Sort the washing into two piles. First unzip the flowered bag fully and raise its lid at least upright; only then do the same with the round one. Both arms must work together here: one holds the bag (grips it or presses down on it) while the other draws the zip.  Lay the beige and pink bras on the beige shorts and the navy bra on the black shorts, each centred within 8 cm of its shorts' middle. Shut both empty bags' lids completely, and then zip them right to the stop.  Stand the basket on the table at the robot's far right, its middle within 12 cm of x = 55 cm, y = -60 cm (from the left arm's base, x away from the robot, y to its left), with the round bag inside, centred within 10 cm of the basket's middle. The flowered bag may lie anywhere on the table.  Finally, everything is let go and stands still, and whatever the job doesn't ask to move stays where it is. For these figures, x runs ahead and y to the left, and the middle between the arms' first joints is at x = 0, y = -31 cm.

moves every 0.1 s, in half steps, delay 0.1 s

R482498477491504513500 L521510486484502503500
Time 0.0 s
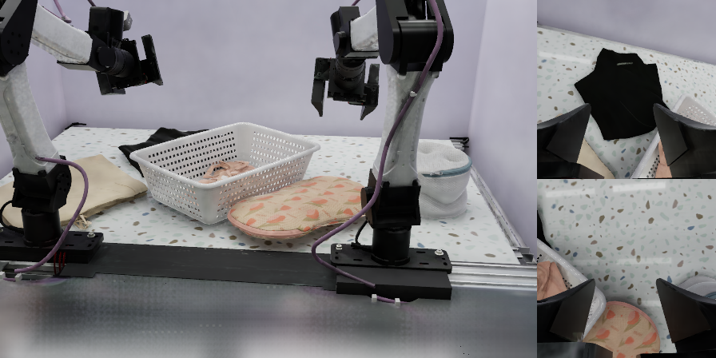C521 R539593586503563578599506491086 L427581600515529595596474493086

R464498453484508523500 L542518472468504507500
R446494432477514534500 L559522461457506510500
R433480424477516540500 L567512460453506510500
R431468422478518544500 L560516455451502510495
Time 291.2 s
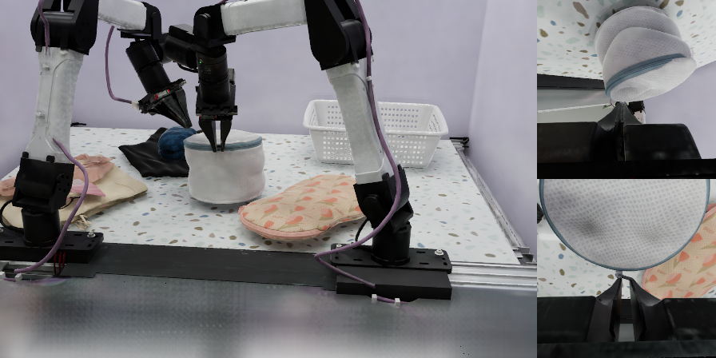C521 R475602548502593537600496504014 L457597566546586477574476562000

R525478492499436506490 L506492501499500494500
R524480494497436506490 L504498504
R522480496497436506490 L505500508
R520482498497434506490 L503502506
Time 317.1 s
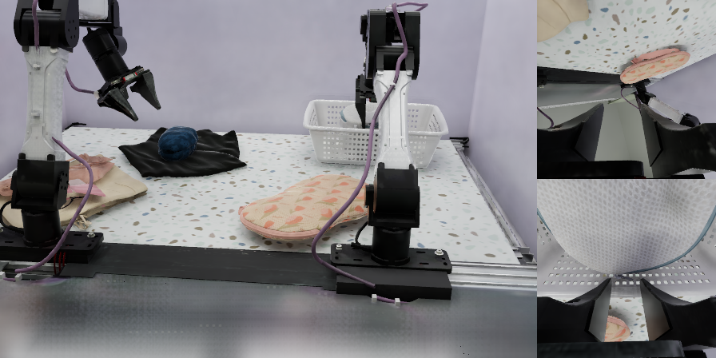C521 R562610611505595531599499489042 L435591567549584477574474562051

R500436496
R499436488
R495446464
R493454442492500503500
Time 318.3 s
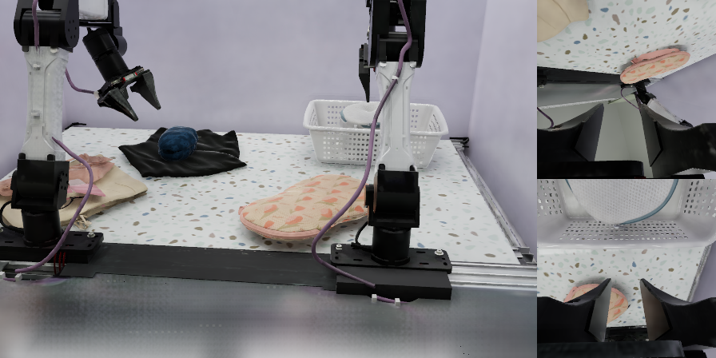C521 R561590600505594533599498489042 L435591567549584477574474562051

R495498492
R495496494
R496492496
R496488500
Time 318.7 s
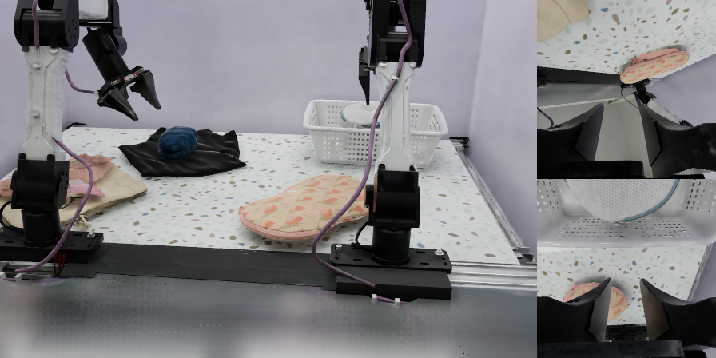C521 R561591599505595531599498488042 L435591567549584477574474562051

R498486500
R498490502
R498494502
hold
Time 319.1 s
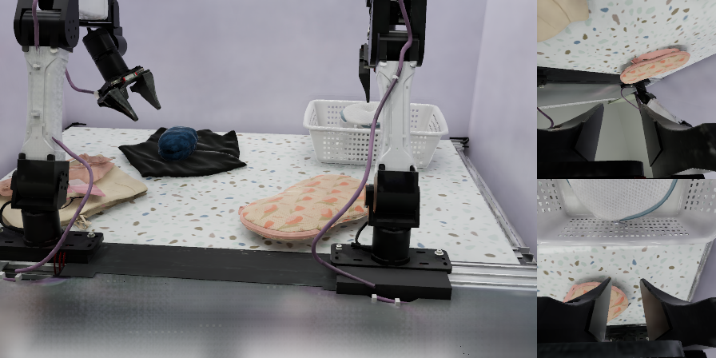C521 R561590599505595532599498488042 L435591567549584477574474562051

hold
hold
hold
hold
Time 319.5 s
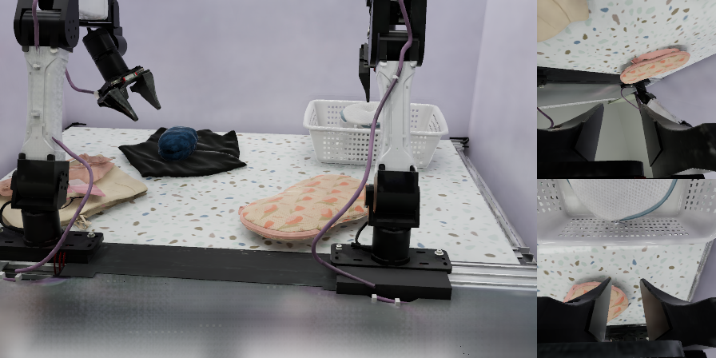C521 R561589599505595532599498488042 L435591567549584477574474562051

hold
hold
hold
hold
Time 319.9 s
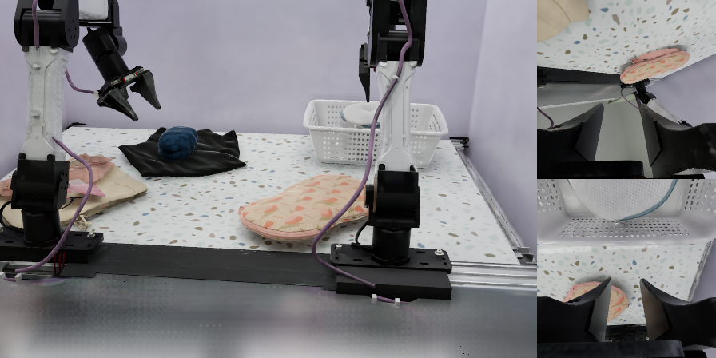C521 R561589599505595532599499488042 L435591567549584477574474562051

hold
hold
hold
hold
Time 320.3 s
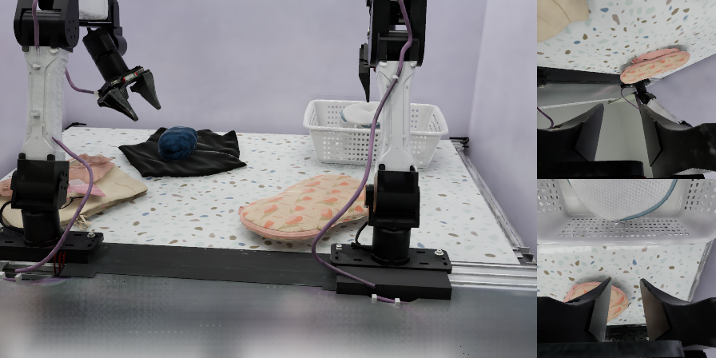C521 R561589599505595532599499488042 L435591567549584477574474562051

done
